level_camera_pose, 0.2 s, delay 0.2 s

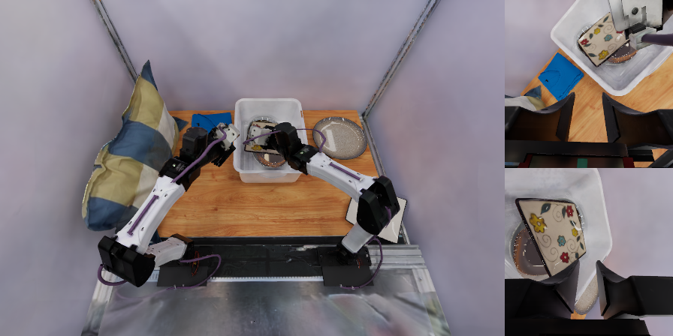R 99 729 598, -34 43 84, 28 -80 53, 31. L -98 682 493, 49 45 75, 69 33 -65, 44. Camera 963, 0 86 51, 100 -1 0
R525682399466543584528420553031 L475670373549545575569533435044

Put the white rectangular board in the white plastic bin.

R538690391478560577534431564030 L488673371550542576576521438044
